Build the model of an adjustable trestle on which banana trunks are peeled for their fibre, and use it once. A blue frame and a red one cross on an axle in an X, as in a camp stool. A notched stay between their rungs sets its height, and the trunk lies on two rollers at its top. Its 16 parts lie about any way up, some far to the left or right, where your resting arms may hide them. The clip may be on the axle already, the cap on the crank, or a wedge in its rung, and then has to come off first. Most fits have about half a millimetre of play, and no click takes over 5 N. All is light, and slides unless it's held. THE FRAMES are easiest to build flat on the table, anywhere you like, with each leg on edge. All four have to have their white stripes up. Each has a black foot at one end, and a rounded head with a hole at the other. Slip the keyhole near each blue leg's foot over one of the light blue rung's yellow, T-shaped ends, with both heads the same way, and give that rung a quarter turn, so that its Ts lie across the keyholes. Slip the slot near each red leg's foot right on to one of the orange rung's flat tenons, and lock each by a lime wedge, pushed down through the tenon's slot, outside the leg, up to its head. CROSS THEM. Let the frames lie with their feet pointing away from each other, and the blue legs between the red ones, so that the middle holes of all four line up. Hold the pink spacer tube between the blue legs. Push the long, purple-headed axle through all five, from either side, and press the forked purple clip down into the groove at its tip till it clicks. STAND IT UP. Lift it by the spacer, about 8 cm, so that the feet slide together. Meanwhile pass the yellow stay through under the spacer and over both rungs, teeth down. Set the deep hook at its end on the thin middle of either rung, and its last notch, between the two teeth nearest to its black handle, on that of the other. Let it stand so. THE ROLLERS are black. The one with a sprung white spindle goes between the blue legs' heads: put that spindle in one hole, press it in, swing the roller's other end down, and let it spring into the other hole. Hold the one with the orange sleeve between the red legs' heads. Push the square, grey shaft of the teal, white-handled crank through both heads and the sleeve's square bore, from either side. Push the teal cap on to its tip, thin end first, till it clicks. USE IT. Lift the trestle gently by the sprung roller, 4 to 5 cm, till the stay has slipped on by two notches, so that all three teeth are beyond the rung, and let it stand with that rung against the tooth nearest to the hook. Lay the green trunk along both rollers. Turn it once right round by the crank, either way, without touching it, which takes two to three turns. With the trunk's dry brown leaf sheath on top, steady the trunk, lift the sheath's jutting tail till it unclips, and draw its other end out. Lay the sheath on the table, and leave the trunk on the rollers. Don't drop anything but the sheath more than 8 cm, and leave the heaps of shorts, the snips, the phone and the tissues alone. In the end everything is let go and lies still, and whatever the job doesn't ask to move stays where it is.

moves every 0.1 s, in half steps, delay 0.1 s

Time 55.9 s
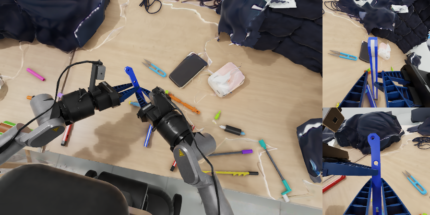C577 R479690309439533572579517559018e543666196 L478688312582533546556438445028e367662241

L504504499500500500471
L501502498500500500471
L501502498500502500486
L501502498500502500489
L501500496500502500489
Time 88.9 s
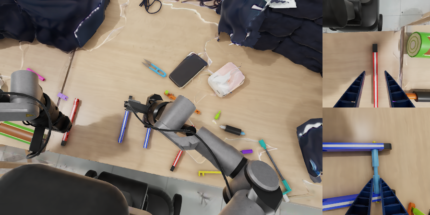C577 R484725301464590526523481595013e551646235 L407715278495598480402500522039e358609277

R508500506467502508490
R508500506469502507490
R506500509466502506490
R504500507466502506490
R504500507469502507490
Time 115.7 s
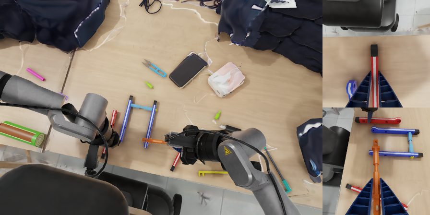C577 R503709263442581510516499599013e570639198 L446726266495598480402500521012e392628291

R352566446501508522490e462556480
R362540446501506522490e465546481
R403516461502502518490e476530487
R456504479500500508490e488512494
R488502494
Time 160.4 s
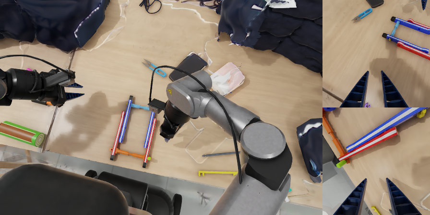C577 R509718272483591462549541577039e551620252 L427699311562577517526501403024e344626252

R538506524520460514500e523500482
R540504523520460514500e523498482
R540504523517460512500e521498483
R542504523516460509500e519498483
R545502525518460508500e520498481
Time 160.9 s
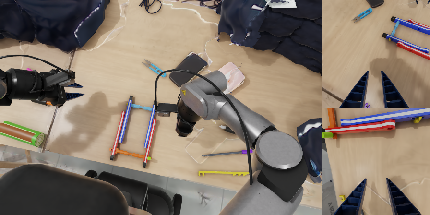C577 R519719278485595472510530595039e557620248 L427699311562577517526501403024e344626252

R544500523518460508500e522496480
R544500521516460507500e520496481
R544500521515460505500e516498482
R546498520515462503500e518498481
R545498516515462501500e518496481
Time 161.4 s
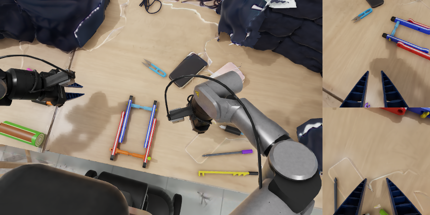C577 R531719285489598482472514595039e561619243 L427699311562577517526501403024e344626252

R540496515515462501500e516496482
R540496513513462501500e514496482
R540496513510464500500e513496485
R540496513510468498500e513496485
R540494511510470498500e513496485
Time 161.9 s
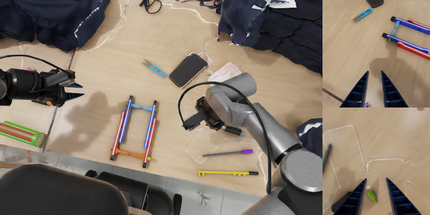C577 R541718289494599491440504580039e565618239 L427699311562577517526501403024e344626252

R537494510510470498500e513496485
R533496509508472498500e511496485
R530496507505474497500e509498488
R530494505505478497500e507498488
R526494504505480497500e507496488
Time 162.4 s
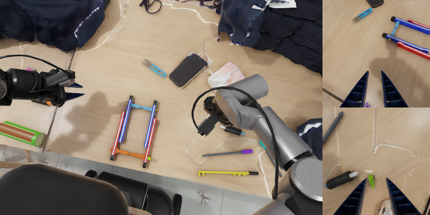C577 R550716291498600497422500562039e567617236 L427699311562577517526501403024e344626252

R521496503503482497500e506496490
R517498502503486497500e504498493
R517498502503490497500e504498493
R510500500502492500500e503500495
R504500501e501500498
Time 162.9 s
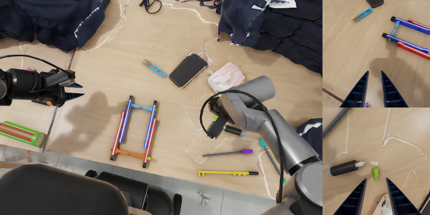C577 R554715292500600500415500553039e569616234 L427699311562577517526501403024e344626252

Re500500500
hold
hold
hold
hold
hold
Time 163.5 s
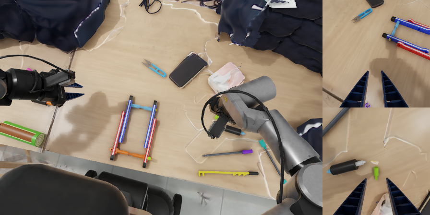C577 R554715292500600500415500552039e569616234 L427699311562577517526501403024e344626252

R501512498500498498490
R502524500500500498490
R498532499498500500494
R497532497
R497528497
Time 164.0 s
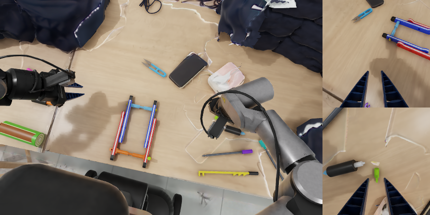C577 R555720293500600500415500552030e568618235 L427699311562577517526501403024e344626252

R497530497
R497532497
R497532497
R499522496
R497510497500500500470
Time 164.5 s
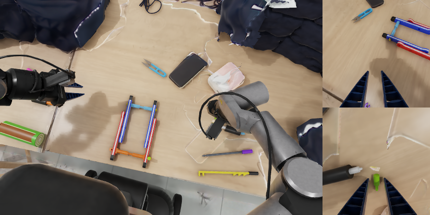C577 R555726292500600500415500552030e566622236 L427699311562577517526501403024e344626252

R498504499500500500470
R498502499500500500484
R497502497500500500489
R497502497500500500489
R500502498498500500489
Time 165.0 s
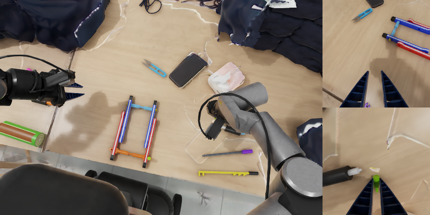C577 R554726293501600500415500553011e566622236 L427699311562577517526501403024e344626252

R500456498
R500408498
R500426510
R500472510
hold
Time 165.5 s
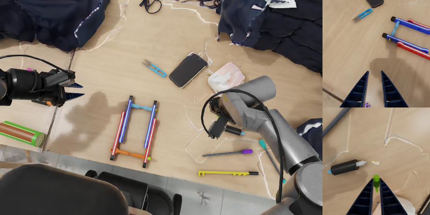C577 R554715292500600499415501552011e569616234 L427699311562577517526501403024e344626252

hold
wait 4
R497498503e500498500
R484494502500506500490e499496502
R469488499500514500490e497494507
R456484498500516500490e496492509
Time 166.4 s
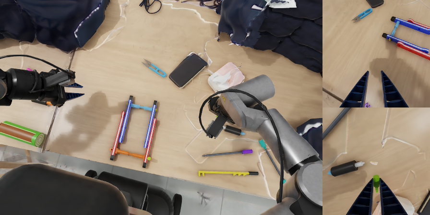C577 R551714292500600499418501558011e568615235 L427699311562577517526501403024e344626252

R448480498498520500490e493492512
R444476497498522499490e491490516
R443474495500522498490e491488514
R447476492500520498490e493488514
R455478490500518498490e493490512
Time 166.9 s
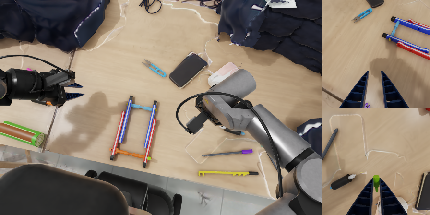C577 R538708290501600498434502575011e567612238 L427699311562577517526501403024e344626252

R461482491500516498490e493490512
R472486492500512498490e494492510
R482492494500506498490e495496505
R491498498e499500502
hold
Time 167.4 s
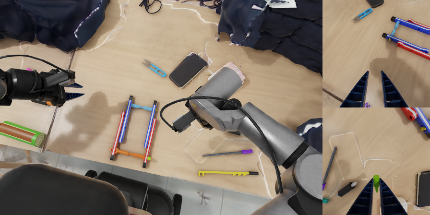C577 R532704289502600497442503581011e566611240 L427699311562577517526501403024e344626252

hold
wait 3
R498504499500502500490e500502500
R491514498501508498490e495508505
R478528495501514498490e490516511
R466542487500516500490e483522516
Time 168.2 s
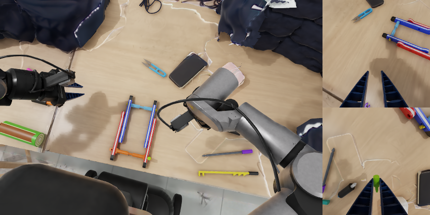C577 R531706289503600499446503584011e565612241 L427699311562577517526501403024e344626252

R459552483500520500490e480528519
R454556480500522498490e476532520
R448556477500522500490e474534520
R448552477500522500490e473532518
R451548476500520500490e475530516
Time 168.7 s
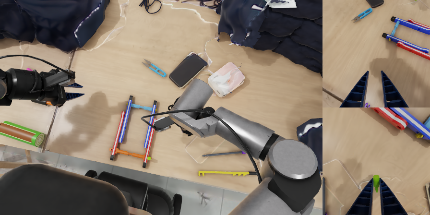C577 R519720285504600499467502594011e559619246 L427699311562577517526501403024e344626252

R456540479500518502490e478526511
R467532481500514502490e485518508
R481520488500506502490e491510504
R492510492e496504501
R499504496
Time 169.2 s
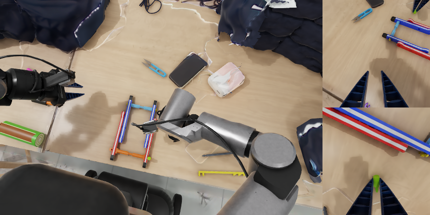C577 R511726282503600500477501597011e555624248 L427699311562577517526501403024e344626252

R499502496
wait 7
R500500500500500500514
R500500500500500500512
R500500500500500500509
hold
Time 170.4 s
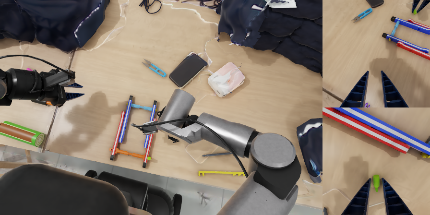C577 R511726282503600500477501597022e556622248 L427699311562577517526501403024e344625252

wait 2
R505456497 L500460500
R509412494 L500420502
R515428501503500503500 L501432504502500500509
R519466495501500506500 L500462500500500500509
R524486486 L500476498498500500505
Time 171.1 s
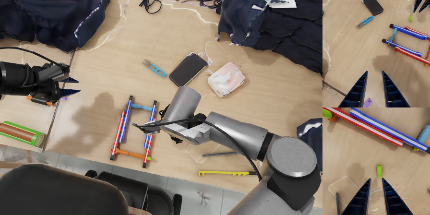C577 R513715280501600499476501597022e560617245 L427688311562577517526500403030e343619253

R522486487499500504500 L500474502
R520486487499500506500 L502472501
R524488486 L502470501
R521488485499500504500 L500472500
R516490490 L500478500
